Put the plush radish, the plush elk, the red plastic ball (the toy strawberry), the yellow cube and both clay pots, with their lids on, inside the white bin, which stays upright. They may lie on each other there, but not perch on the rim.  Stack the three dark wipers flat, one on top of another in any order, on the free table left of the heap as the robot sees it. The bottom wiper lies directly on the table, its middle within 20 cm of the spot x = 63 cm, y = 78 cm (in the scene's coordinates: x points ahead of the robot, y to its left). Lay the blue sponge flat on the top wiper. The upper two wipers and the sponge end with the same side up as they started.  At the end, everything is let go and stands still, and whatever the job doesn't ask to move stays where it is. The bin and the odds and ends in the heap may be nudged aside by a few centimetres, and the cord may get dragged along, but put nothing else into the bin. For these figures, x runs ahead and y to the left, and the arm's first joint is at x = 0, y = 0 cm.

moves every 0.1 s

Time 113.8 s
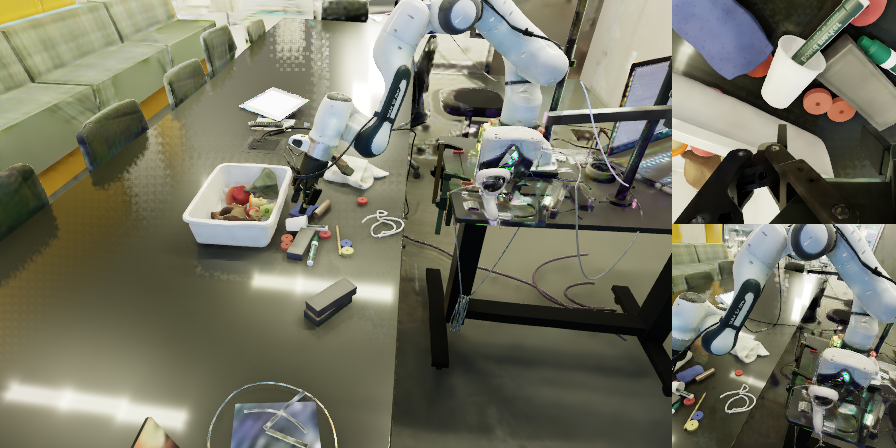C534 R471683531464592483549503413062e573555582

R506503457499460509500
R504505455498460509500
R501506453498460509500
R499509457498461509500
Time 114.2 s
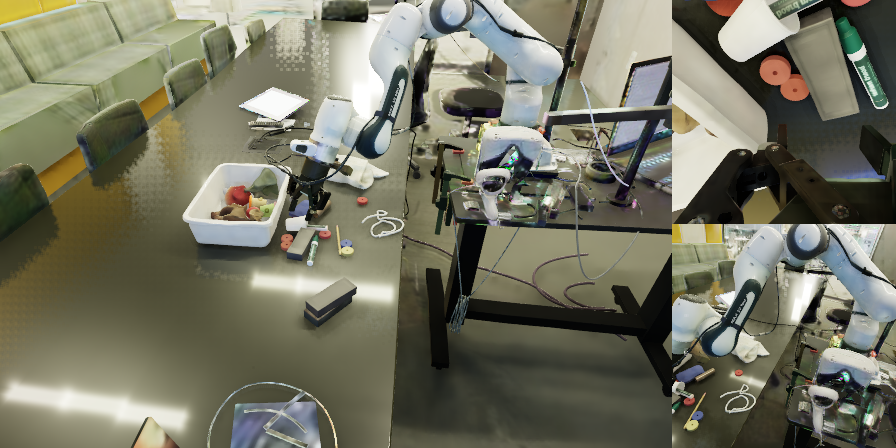C534 R473681517467589468579508440062e570560590

R499512461498462508500
R498515465498468507500
R498517466498475505500
R497522470499484503500
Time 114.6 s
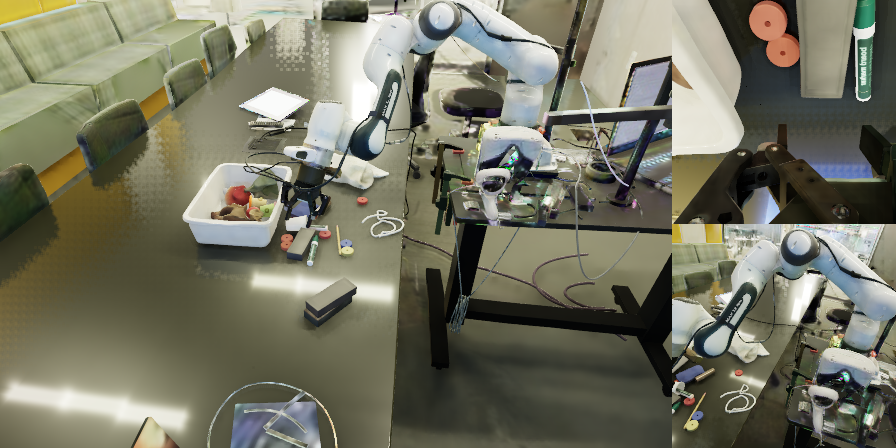C534 R472682509473586457593513467062e567569597

R498525472499491502500
R500521479500495501500
R501517485501497500500
R503513489
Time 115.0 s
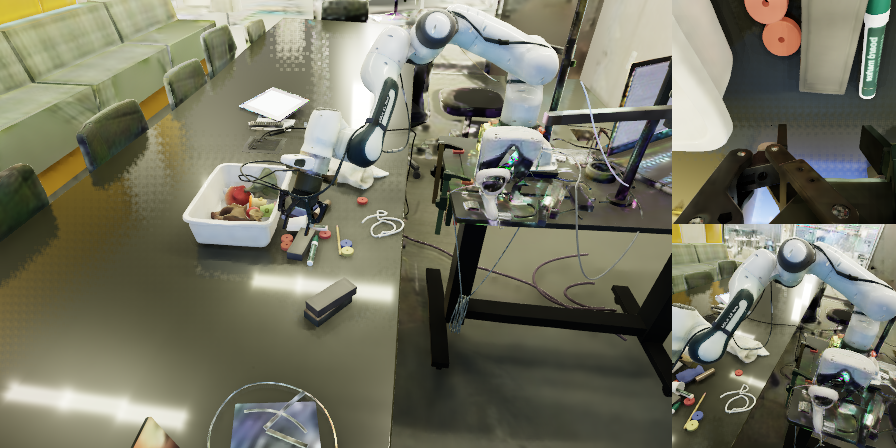C534 R471685505474585455595513470062e565575595

R503510492
R504509493
R506510493
R505509493
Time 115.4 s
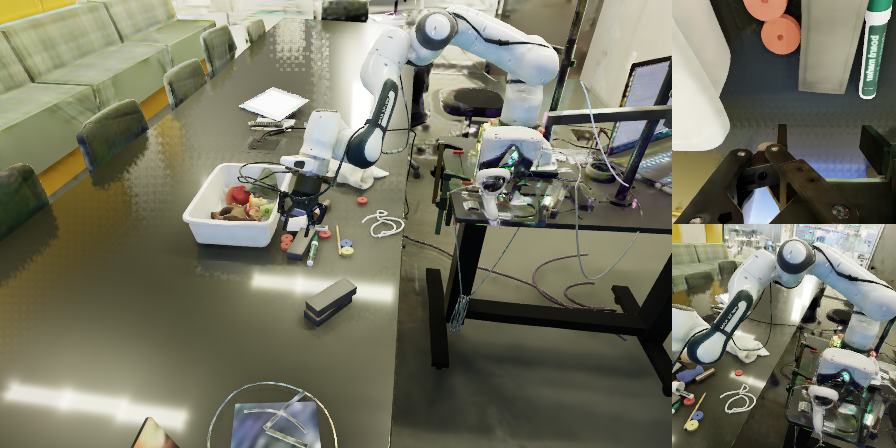C534 R472686503475586455595513472062e565576594

R504507496
R501504499
R499502502
R498500503
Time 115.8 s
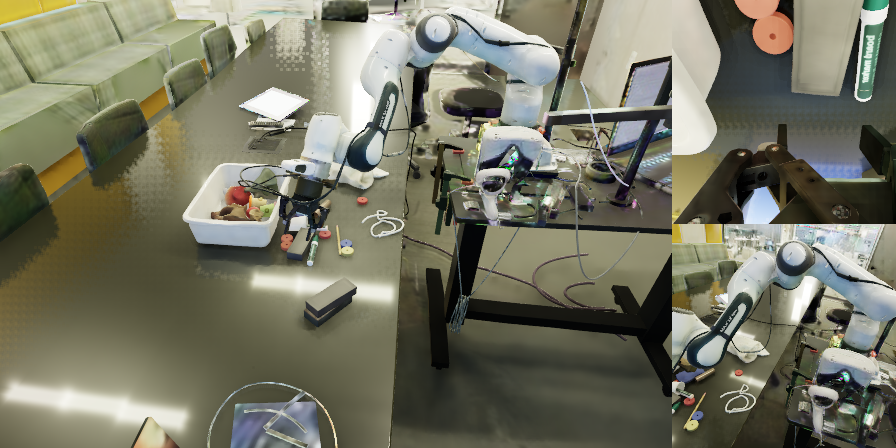C534 R472688502475586456595514473062e565577593

R499499502
hold
hold
hold
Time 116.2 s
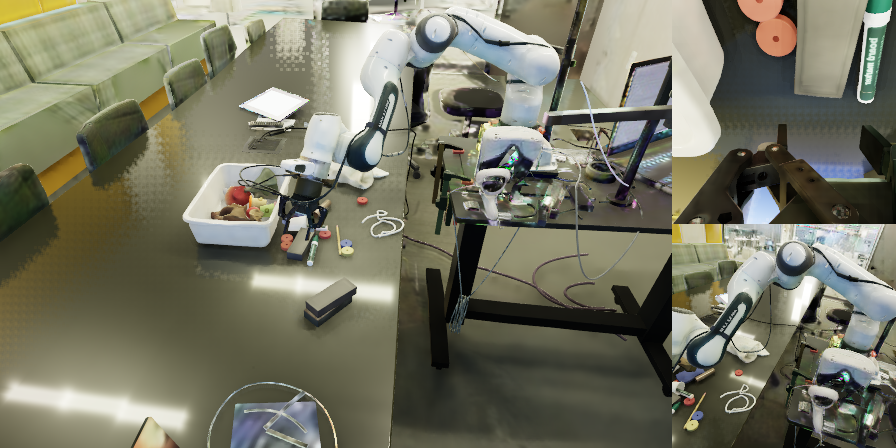C534 R472688503475586456595514472062e565577593

hold
hold
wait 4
R498504497
R496510493
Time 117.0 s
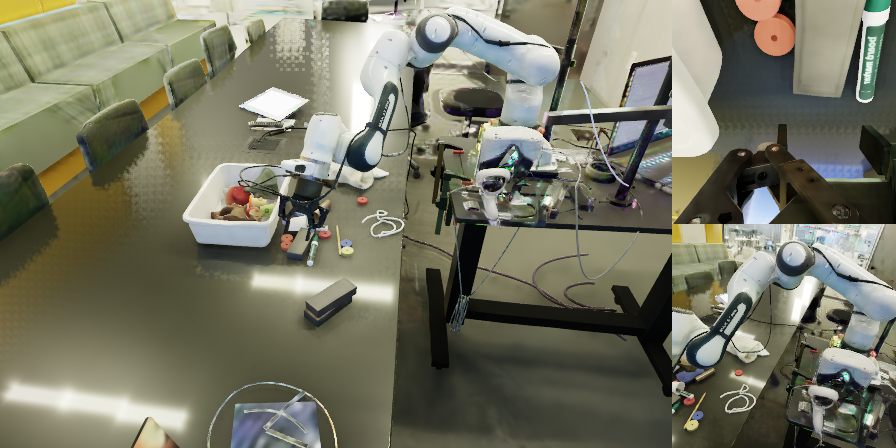C534 R472689502475586456595513472062e565578593

R492520487
R488529481
R486536478
R485541479
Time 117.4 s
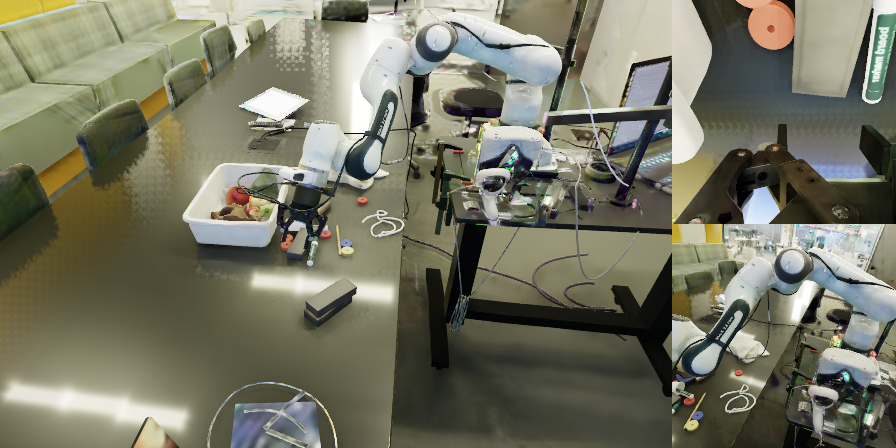C534 R471694498475586456595514473062e565583588

R485538483
R485534488
R486530492
R487526494
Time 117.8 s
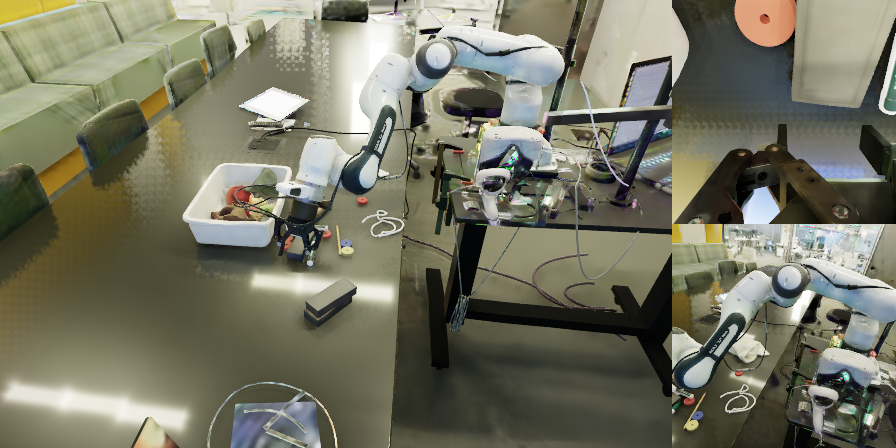C534 R469701493475586456595514473062e566592583

R492520503
R498514511
R503510519
R505507525
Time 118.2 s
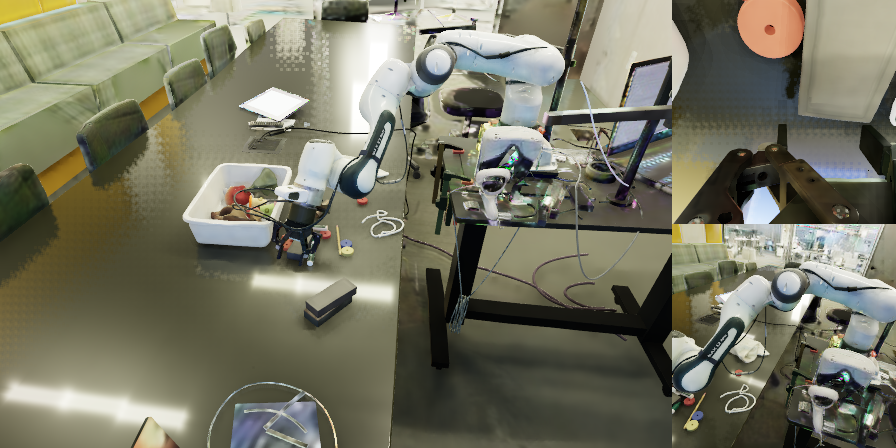C534 R467704494474586456595515473062e566595582

R509505527
R512503528
R512501521
R511499515
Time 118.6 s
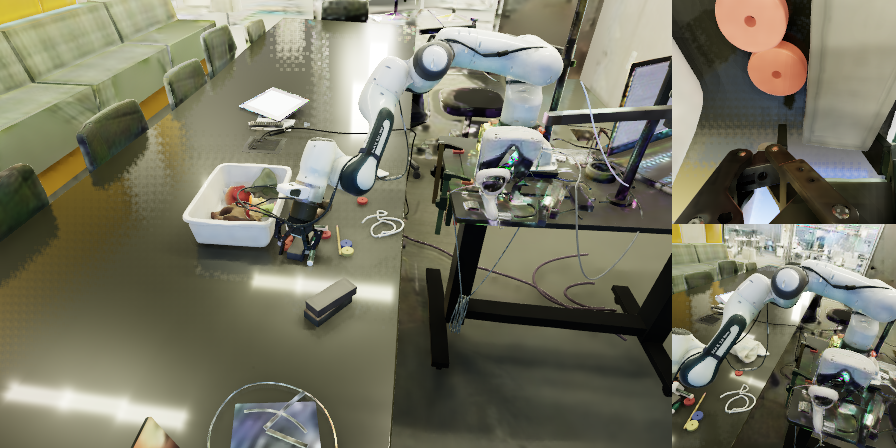C534 R468705500474586456595514472062e565594586

R509499508
R508499505
R507500504
R506501505
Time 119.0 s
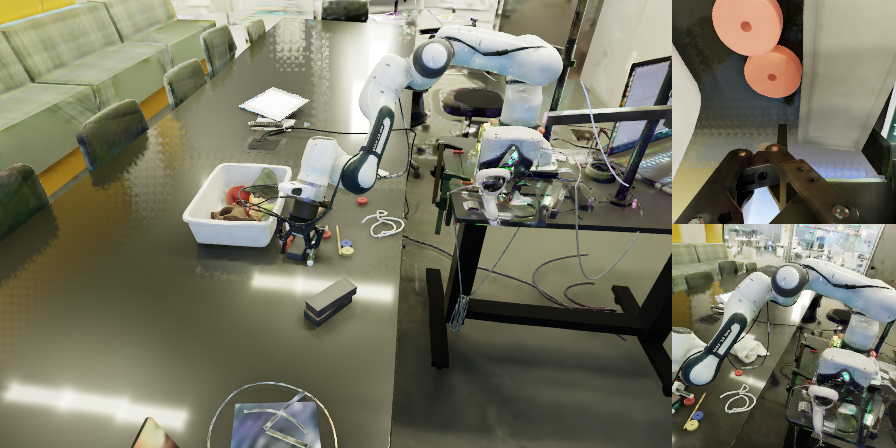C534 R469705501475586456595514472062e565592587

R505501505499500500460
R503500505499500500460
R502499502499501500460e500496500
R501498499499501500460e500496498
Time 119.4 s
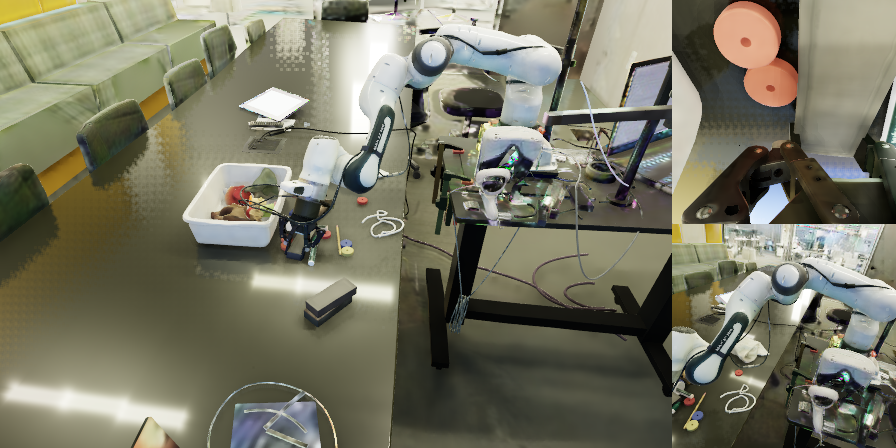C534 R470705503474586455595514473044e565592589

R501500498500501499460
R500500498500501499460
R498500499500501500460
R498500499
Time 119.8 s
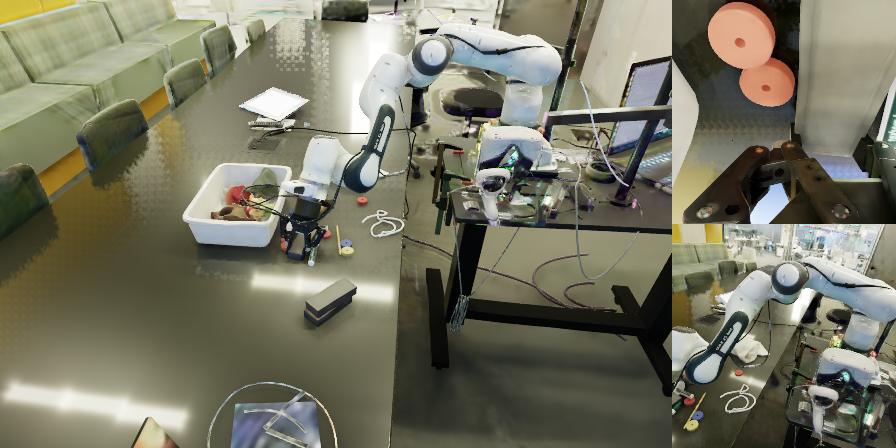C534 R471705503475586455595513471043e565591589

R498500498
R499500498
R499500498
hold
